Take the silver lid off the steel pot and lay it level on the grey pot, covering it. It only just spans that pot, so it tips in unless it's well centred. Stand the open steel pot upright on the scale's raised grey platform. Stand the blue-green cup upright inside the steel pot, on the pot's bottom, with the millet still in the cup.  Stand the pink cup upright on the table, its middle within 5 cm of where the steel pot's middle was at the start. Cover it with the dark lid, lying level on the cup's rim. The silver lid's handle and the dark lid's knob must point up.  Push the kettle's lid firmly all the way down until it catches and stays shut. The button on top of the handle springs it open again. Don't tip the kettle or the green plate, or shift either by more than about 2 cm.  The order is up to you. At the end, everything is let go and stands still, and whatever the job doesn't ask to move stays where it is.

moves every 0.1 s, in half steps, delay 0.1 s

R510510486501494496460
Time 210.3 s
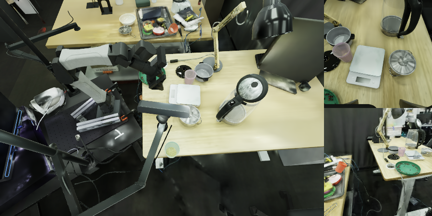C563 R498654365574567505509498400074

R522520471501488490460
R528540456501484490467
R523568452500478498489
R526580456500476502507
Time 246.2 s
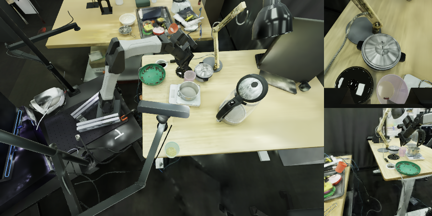C563 R534678414567572518536489407029

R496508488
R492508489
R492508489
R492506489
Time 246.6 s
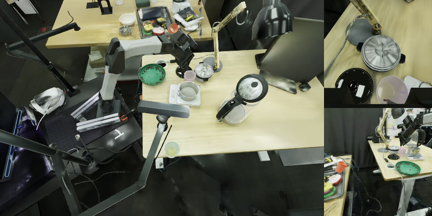C563 R535678414568571518536489407029

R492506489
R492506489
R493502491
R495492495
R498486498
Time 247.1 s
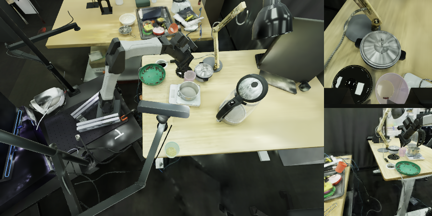C563 R534682413566573517536489407029

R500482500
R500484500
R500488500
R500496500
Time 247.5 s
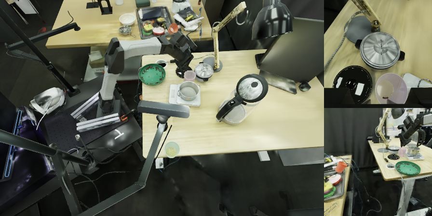C563 R534680413567572518536489407029

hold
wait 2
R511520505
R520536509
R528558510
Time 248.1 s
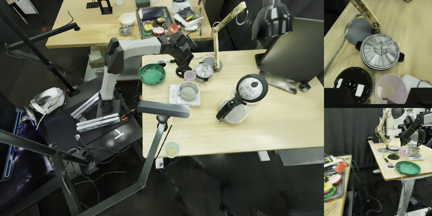C563 R535678413569570518536490407029

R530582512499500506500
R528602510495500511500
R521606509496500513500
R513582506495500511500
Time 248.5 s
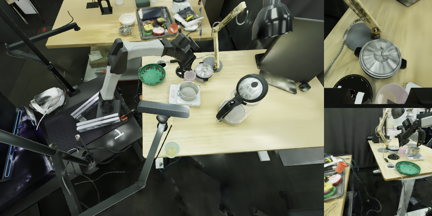C563 R540685415570568519535490407029

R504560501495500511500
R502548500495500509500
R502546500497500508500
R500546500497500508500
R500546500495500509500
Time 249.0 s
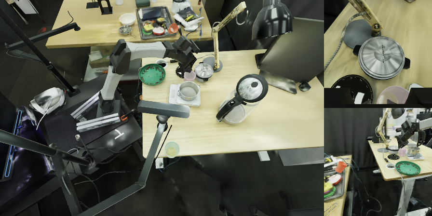C563 R541687416570569519535490407029

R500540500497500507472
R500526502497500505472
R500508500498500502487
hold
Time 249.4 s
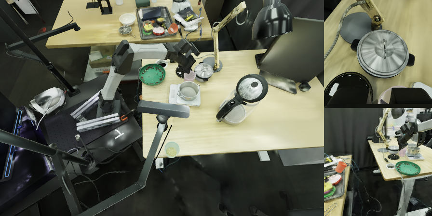C563 R541692416568571518536490407004

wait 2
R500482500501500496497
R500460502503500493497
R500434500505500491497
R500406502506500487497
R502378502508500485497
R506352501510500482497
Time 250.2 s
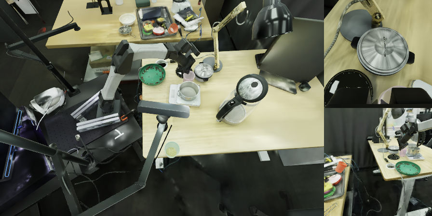C563 R540691415566573518536490407004

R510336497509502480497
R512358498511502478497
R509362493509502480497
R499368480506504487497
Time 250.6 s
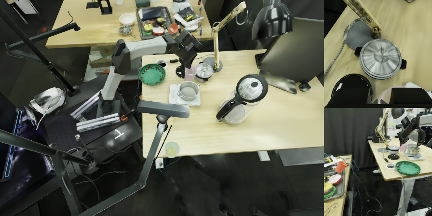C563 R540679415566573518536490407004

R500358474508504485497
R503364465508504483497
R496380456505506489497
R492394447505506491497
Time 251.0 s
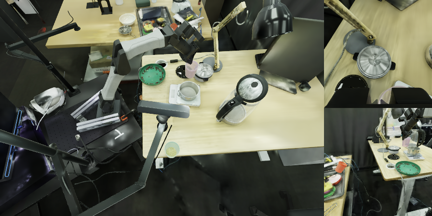C563 R538663409567573516533490406004

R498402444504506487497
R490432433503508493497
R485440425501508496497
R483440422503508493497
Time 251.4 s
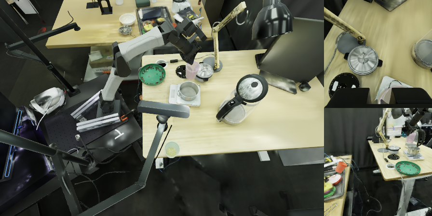C563 R539657400567574512529490405004

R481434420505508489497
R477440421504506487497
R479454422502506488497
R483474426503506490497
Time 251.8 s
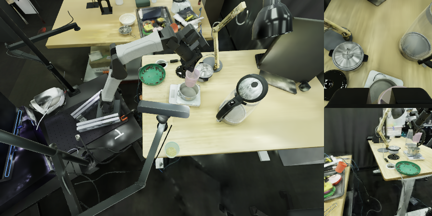C563 R538655384567574508522490403004

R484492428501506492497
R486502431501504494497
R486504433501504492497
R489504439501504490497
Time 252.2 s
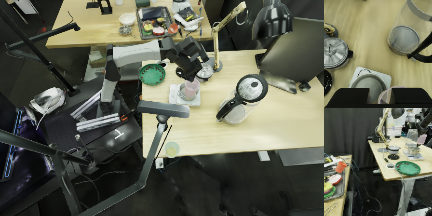C563 R538663371566575504517490402004

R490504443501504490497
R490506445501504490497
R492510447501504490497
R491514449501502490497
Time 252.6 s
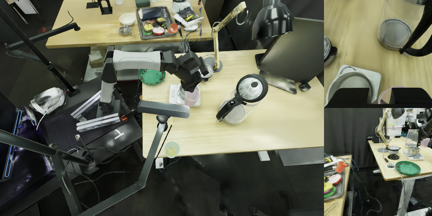C563 R539670362566575501513490401004

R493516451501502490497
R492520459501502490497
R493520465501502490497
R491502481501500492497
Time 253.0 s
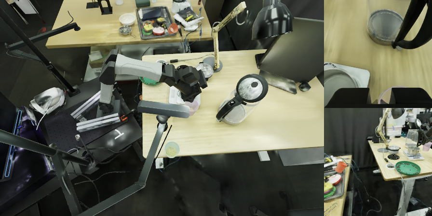C563 R539682353567574499509490401004

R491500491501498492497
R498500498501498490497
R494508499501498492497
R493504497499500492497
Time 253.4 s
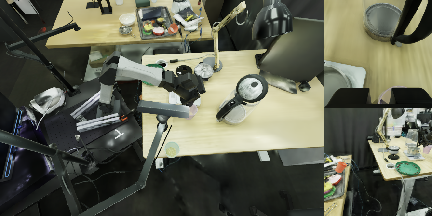C563 R539688352567574499510490401004

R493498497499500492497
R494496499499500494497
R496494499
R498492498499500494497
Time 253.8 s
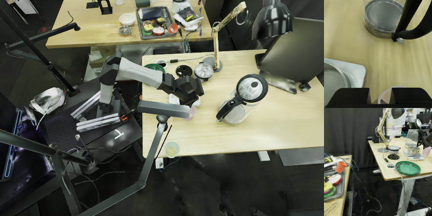C563 R538691352568574499510490401004

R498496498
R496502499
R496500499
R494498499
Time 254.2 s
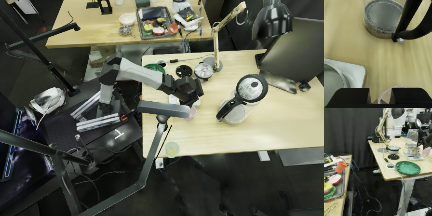C563 R539692352569572499510490401004

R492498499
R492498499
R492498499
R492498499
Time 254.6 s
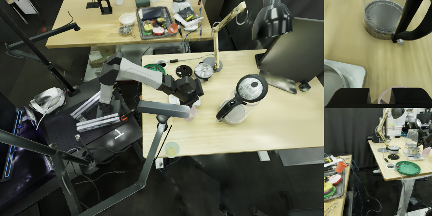C563 R539692352569572499510490401004

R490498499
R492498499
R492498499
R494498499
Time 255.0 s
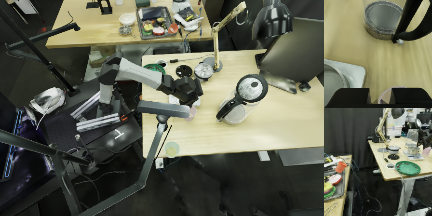C563 R539692352570571499510490401004

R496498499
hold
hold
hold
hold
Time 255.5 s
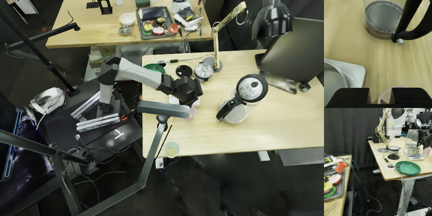C563 R538692352570572499510490401004

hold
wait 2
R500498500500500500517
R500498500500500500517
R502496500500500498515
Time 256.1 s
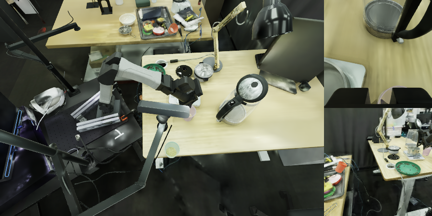C563 R537693351568573499510490401024

R508490501
R508468501501500490500
R508448501500500486500
R506422501499500480500
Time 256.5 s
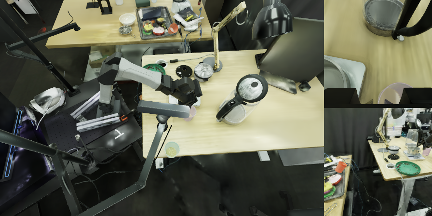C563 R537692351569573499510490401020

R506402501498500474500
R503400493499506478500
R500408488500512484500
R498432472500526488500
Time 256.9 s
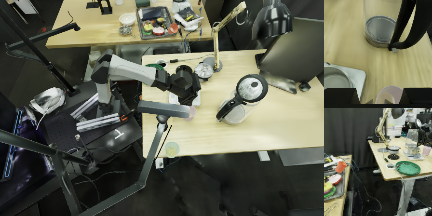C563 R536680351575566499508489401020

R504438457500540484500
R505442447497550482500
R502448441497554480500
R499456439495556480500
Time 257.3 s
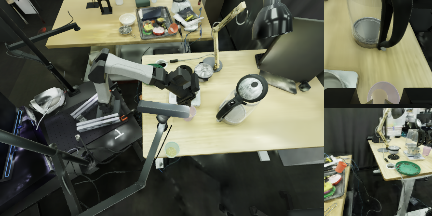C563 R535676345575564484489487401020

R495466438495558482500
R489476439496558484508
R487482439496558484508
R487488439494558485500
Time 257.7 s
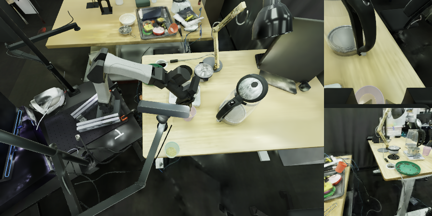C563 R535673337572559463464486408029

R485492437494558487500
R485496437494558487500
R487502437494558489500
R489508439493558491500
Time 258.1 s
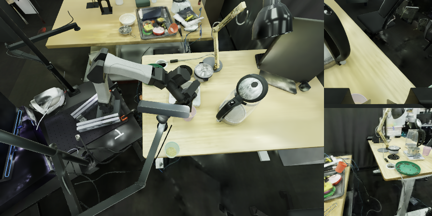C563 R532672329563553443440486421028

R491512439493558493500
R497504440490558489500
R499492437490558485500
R499490437488558486500
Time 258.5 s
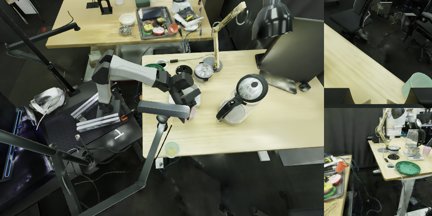C563 R528675321544551426422482440028

R499492437488558486500
R499496437488556486500
R499498437488556484500
R501500435486556484500
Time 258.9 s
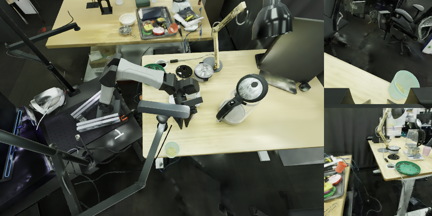C563 R525676311522548415409478464028

R503502433485556482500
R503506435485550480500
R506506443487542478500
R507504452487534480500
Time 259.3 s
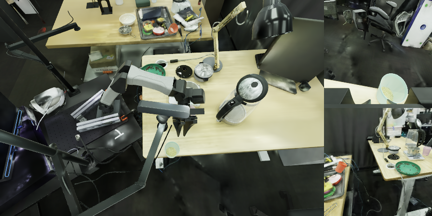C563 R521678302500543410404476489028

R513504464489526481500
R514506470492520485500
R512508474492516487500
R511510476493512491500
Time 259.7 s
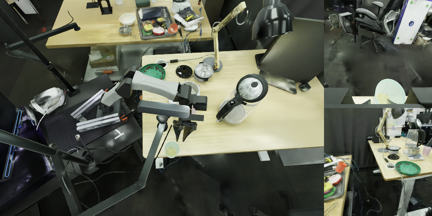C563 R520678297491541409402480501028

R511510478495512493500
R509510479495510495500
R511512478495510493500
R510510482495508495500
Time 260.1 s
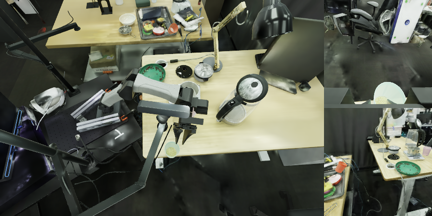C563 R519679294488540409402481505028

R512508488495506495500
R515506492495504495500
R513506494495502495500
R514506496495502497500
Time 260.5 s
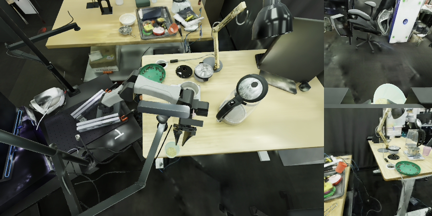C563 R519679293486540409402482507028

R512508496
R512508496
R508504499
R506500499
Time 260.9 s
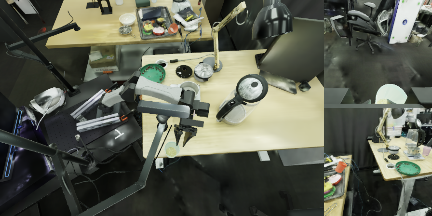C563 R521681292485539409402483508028

R502496502
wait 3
R497510494504502497500
R496520486507506495500
R493530481509508493500
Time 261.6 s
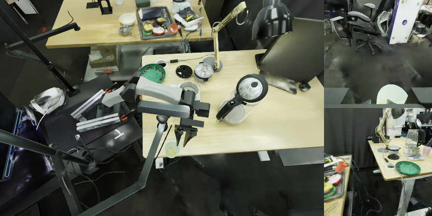C563 R521680292485538409402484509028

R492538475513510492500
R492544475515510492500
R495548477515510490500
R497546480514510488500
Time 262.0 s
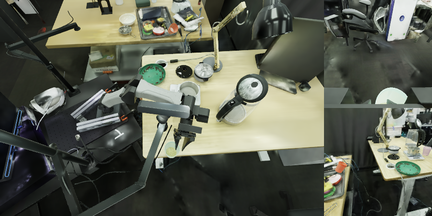C563 R519685287481542411402486515028

R499544480514510488500
R500536488513506492500
R503528495511502494500
R506516501507500495500
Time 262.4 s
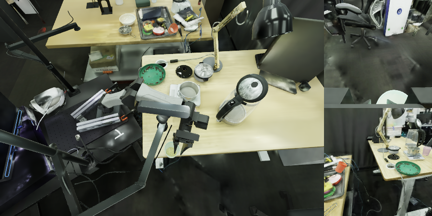C563 R518689285478546414402489519028

R507512503507500495500
R505510503505500495500
R504510501505500495500
R504510501506500497472
